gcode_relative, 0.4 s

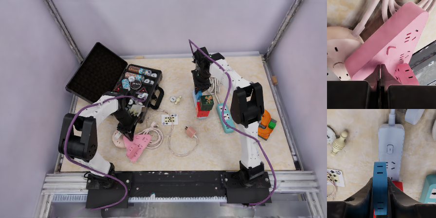R 430 -122 96, 22 15 -96, 13 -98 -13, 16. L 190 209 69, -19 -30 -93, -44 -82 36, 0. Camera -173 22 982, 49 3 -87, 0 -100 -4

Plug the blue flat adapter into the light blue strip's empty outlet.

T1 G91 G1 X-2.8 Y-5.2 Z-9.9 A0.0 B0.0 C0.0 S0.0
T2 G91 G1 X0.0 Y0.0 Z0.0 A0.0 B-0.2 C0.0 S0.0
